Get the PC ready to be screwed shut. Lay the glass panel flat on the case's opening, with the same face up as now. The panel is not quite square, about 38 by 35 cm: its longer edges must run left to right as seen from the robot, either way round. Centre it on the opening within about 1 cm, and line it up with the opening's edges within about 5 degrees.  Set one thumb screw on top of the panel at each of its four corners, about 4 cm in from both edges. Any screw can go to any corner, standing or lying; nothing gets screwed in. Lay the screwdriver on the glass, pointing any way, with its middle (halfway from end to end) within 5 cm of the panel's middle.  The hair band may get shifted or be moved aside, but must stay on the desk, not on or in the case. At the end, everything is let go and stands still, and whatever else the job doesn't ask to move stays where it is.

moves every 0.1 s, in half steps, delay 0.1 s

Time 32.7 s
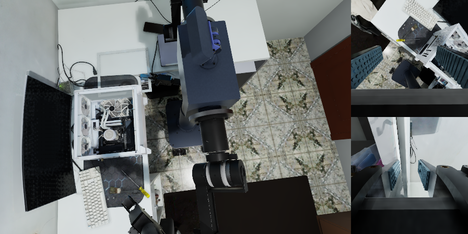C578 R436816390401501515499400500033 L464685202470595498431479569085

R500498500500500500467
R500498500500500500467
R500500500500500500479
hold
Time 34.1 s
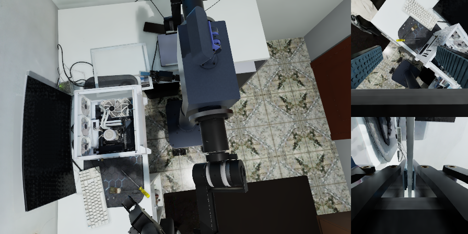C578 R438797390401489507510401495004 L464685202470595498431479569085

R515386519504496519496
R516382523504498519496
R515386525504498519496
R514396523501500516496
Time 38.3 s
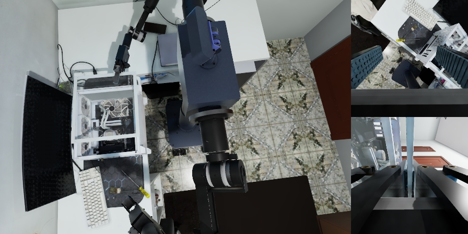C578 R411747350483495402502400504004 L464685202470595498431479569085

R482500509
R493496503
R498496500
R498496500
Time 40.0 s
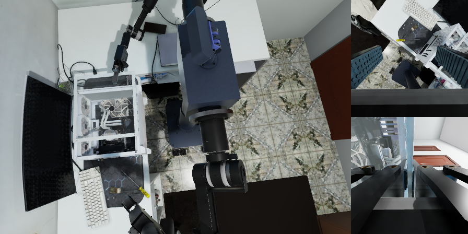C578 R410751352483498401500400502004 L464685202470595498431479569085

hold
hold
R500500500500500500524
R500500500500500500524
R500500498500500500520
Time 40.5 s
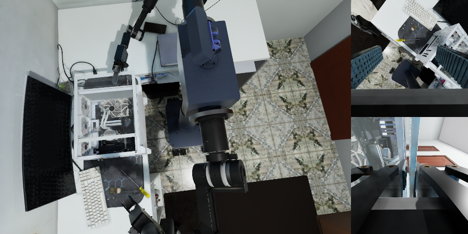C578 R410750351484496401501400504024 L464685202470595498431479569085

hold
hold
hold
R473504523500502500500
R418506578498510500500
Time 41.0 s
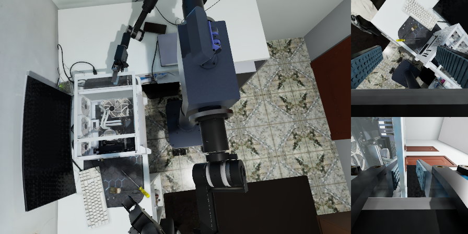C578 R409750353484496401501400504026 L464685202470595498431479569085

R384500616498516502500
R408494596498512502500
R464496538
R495500505
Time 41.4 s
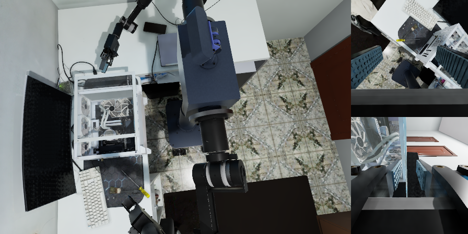C578 R391750371475495403502400505026 L464685202470595498431479569085

hold
hold
hold
R500500500500500500473
R500500500500500500473
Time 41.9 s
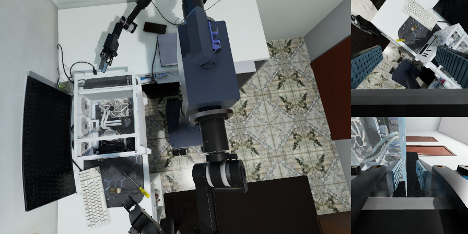C578 R391750371475495403502400505015 L464685202470595498431479569085

R500500500500500500485
hold
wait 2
R500498488
R501498476
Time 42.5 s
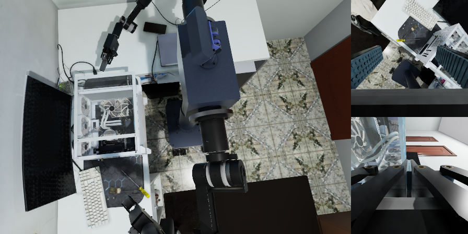C578 R391750370475495403502400505000 L464685202470595498431479569085

R501500482
R501500482
R501500476502500500500
R503498472504500499500
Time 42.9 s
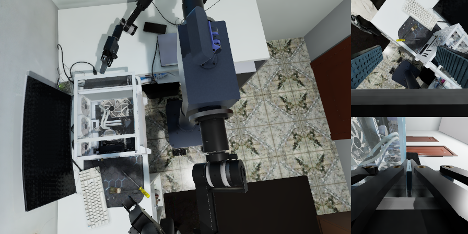C578 R391750365475495403501400505000 L464685202470595498431479569085

R503498472
R501498474
R501498482502500500500
R502500480
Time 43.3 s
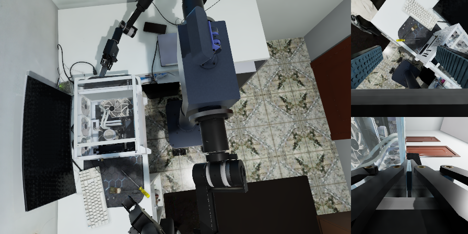C578 R392750360475497403501400503000 L464685202470595498431479569085

R503500474502500498500
R501498472504500499500
R501498474
R501498484
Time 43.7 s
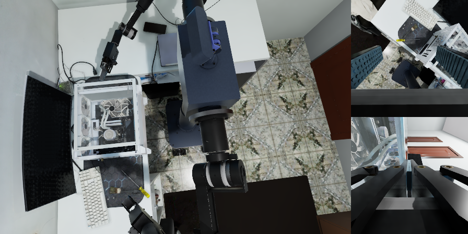C578 R392749355475499403501400500000 L464685202470595498431479569085

R503500486502500498500
R501500482
R501500482
R501500484502500500500
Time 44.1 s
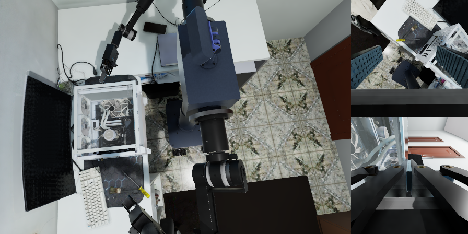C578 R392749351475501403500400499000 L464685202470595498431479569085

R501498484
R500498488
R502500490
R502500490502500498500
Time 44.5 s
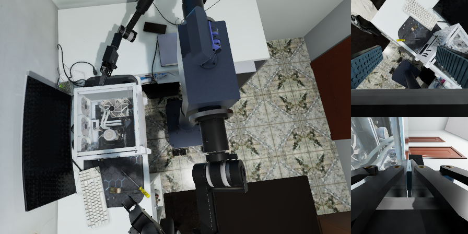C578 R392749348475501403500400499000 L464685202470595498431479569085

R500500490
R500500490
R502500492
R501498494
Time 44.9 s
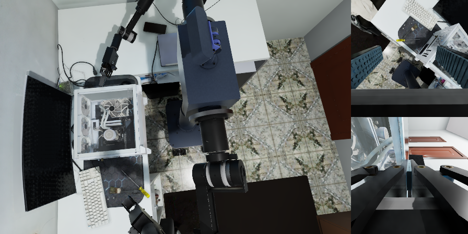C578 R392749347475503403500400498000 L464685202470595498431479569085

R501500494
R501500494
R501500494
R501500494
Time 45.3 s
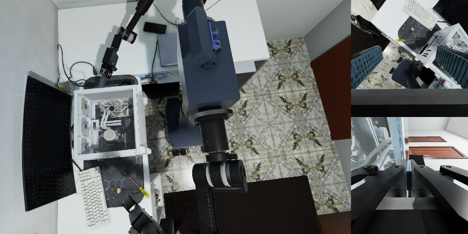C578 R392749345475503403499400497000 L464685202470595498431479569085

R501500496
hold
hold
R499494506
R499490516
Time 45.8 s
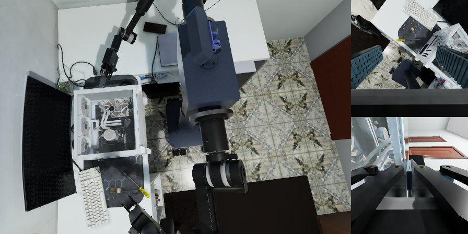C578 R393749345475502403500400498000 L464685202470595498431479569085

R500494512
hold
hold
hold
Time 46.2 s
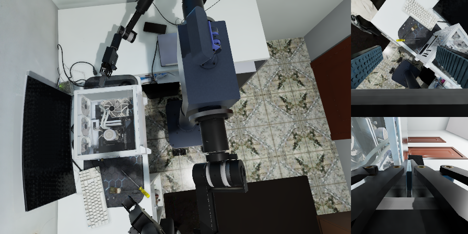C578 R392748346475502403500400498000 L464685202470595498431479569085

R494500511
R481500543496500501500
R471500578491500502500
R469498596491500502500
R478496590491500502500
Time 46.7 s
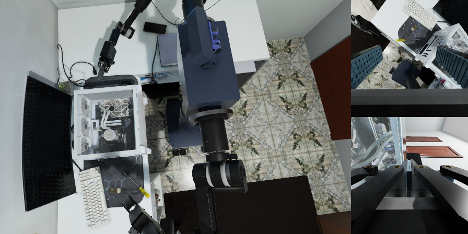C578 R387747361476497403502400502000 L464685202470595498431479569085

R488496561493500503500
R495500524
hold
hold
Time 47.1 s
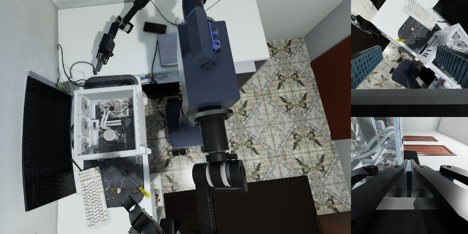C578 R386747369476494403503400505000 L464685202470595498431479569085

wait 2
R500500500500500500540 L500500500500500500460
R500500500500500500540 L500500500500500500460
R500500500500500500540 L500500500500500500467
R500500500500500498522 L500500500500500500486
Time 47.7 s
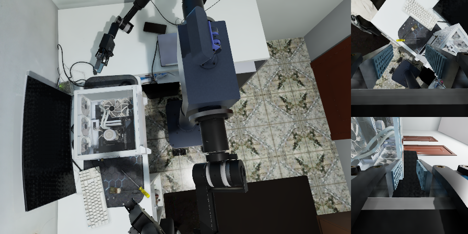C578 R386747369476494403503400505041 L464685202470595498431479569038

R500498500500500500509
hold
hold
hold
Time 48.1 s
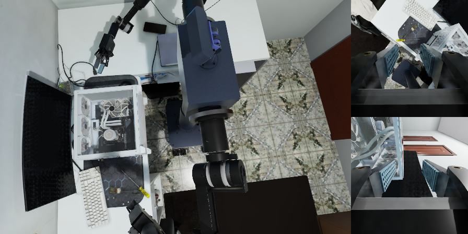C578 R386747369476494403502400505048 L464685202470595498431479569039

L496502499500498500500
L486512499504492499500
L469528500509482498500
L455542499511474494500
L445558497512468492500
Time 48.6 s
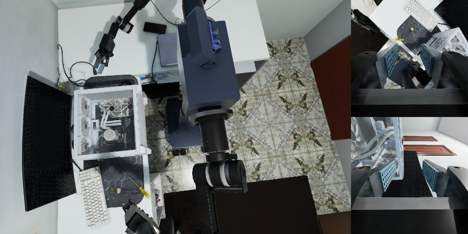C578 R386747369476494403502400505048 L458691202472596500422477559039

L438574496514462492500
L434592493514456491500
L436608492514452489500
L441624490514450489500
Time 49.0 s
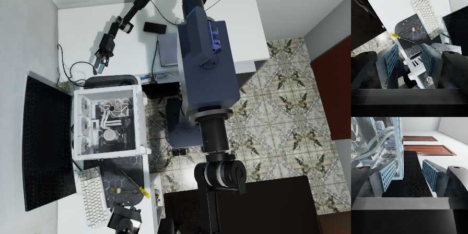C578 R386747369476494403502400505048 L443710201478597502406478526039

L447640488512446488500
L458652488511446488500
L472662486509446487500
L489668486507446485500
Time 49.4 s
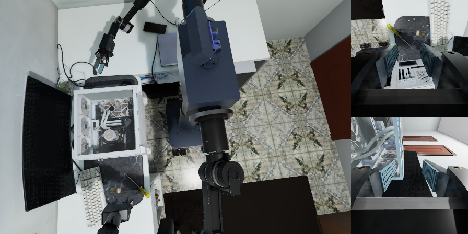C578 R386747369476494403502400505048 L434742198485599503403486482039

L503670486505448487500
L516666489502452488500
L530658492502456488500
L538644491502460490500
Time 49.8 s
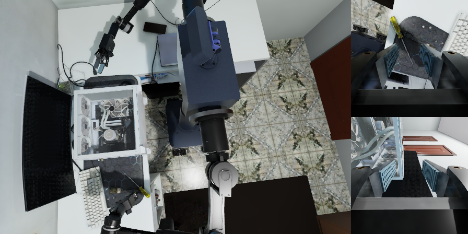C578 R386747369476494403502400505048 L436777196494600501416495446039

L544628492500464490500
L545610497500470492500
L541588500499478494500
L531562498499484496500
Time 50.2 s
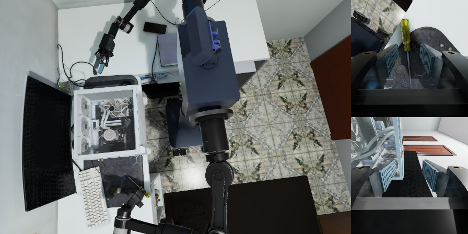C578 R386747369476494403502400505048 L445801195499600500431500427039

L518534500500490498500
L508512500
hold
hold
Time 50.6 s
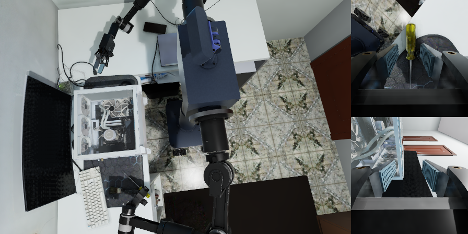C578 R386747369476494403502400505048 L447805195500600500434500425039

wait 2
L498526498
L498574491
L502582492
L504542499
L502508500
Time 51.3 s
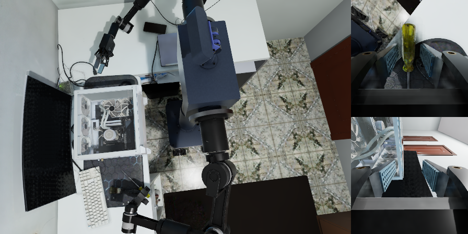C578 R386747369476494403502400505048 L447818193500600501435501424039

hold
hold
hold
L500500500500502500472
L500500500500502500472
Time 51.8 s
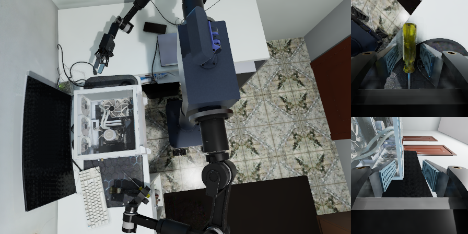C578 R386747369476494403502400505048 L447818193500600501434501424031

L500500500500500500480
L500500500500500500489
L500500500500500500489
L500500500500500500489
L485490503500496500490
L445458512502488498490
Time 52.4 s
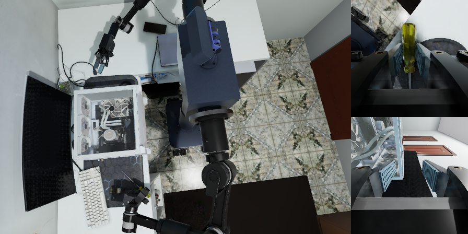C578 R386747369476494403502400505048 L446817193500600500435500424023

L397412527509480498490
L364362549512474500490
L356318570515472499490
L365284588519476498490
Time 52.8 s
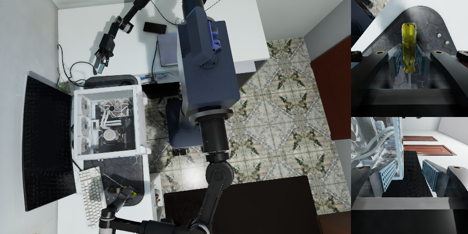C578 R386747369476494403502400505048 L420789202502600508452508413022

L390268595518480500490
L425280593516486499490
L456322577513492498490
L481390547506496499490
